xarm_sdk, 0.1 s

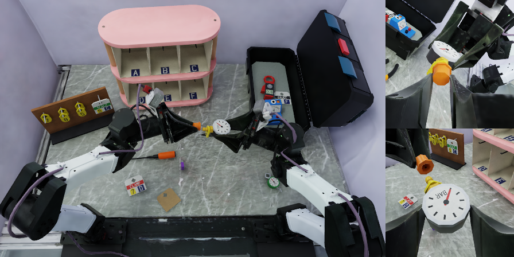R 254 -99 238, 40 91 9, 91 -39 -11, 54. L 250 -8 262, 29 -95 9, -84 -21 50, 19. Camera -185 13 961, 52 -3 -85, -2 -100 2
right.set_servo_cartesian([254.1, -99.4, 238.2, -50.5, -81.8, -62.9])
right.set_gripper_position(532)
left.set_servo_cartesian([250.1, -8.2, 262.5, 80.0, -59.6, 25.5])
left.set_gripper_position(190)

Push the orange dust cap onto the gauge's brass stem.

right.set_servo_cartesian([254.1, -99.2, 238.3, -50.7, -81.8, -62.6])
right.set_gripper_position(131)
left.set_servo_cartesian([248.9, -11.2, 252.0, 84.0, -59.9, 21.5])
left.set_gripper_position(0)
